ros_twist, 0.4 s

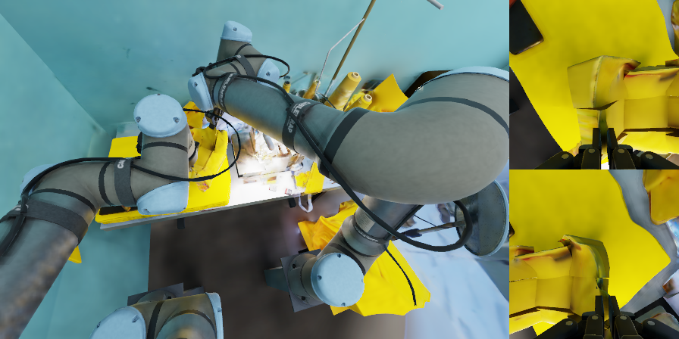R 568 -1 210, -8 31 -95, 80 -55 -25, 9. L 397 93 211, 27 4 -96, 83 -52 21, 9. Camera 69 4 740, 46 -19 -86, -22 -97 10

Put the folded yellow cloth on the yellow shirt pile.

right_twist: {linear: {x: -0.025, y: 0.014, z: -0.034}, angular: {x: -0.01, y: 0.00, z: 0.08}}
right_gripper: {position: 0.000}
left_twist: {linear: {x: -0.033, y: -0.005, z: -0.034}, angular: {x: 0.00, y: 0.01, z: 0.09}}
left_gripper: {position: 0.000}
